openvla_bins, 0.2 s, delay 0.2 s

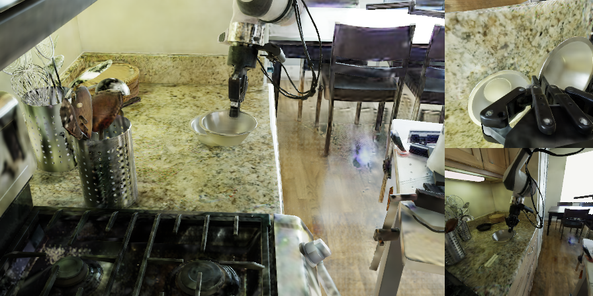R 31 -90 1205, -14 99 8, -22 5 -97, 9. Camera 625, 0 -87 -49

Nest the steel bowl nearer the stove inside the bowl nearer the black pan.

123 125 148 128 127 128 1
